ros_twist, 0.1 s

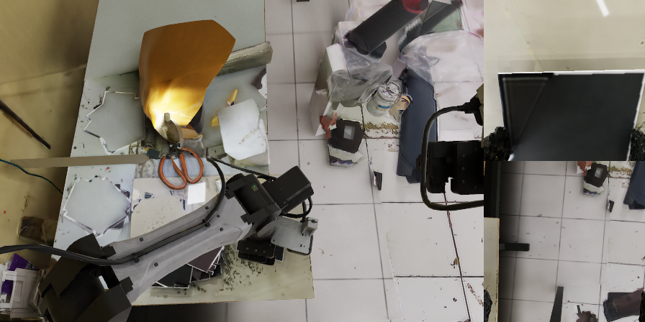R 271 -348 305, 46 3 -89, 1 -100 -2, 94. L 227 -84 45, -3 -15 -99, -97 26 -1, 75. Camera 74 -30 799, 40 -2 -92, -4 -100 0

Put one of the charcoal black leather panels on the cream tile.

right_twist: {linear: {x: 0.000, y: 0.000, z: 0.000}, angular: {x: 0.00, y: 0.00, z: 0.00}}
right_gripper: {position: 0.094}
left_twist: {linear: {x: 0.000, y: -0.003, z: -0.012}, angular: {x: 0.00, y: 0.00, z: 0.00}}
left_gripper: {position: 0.063}
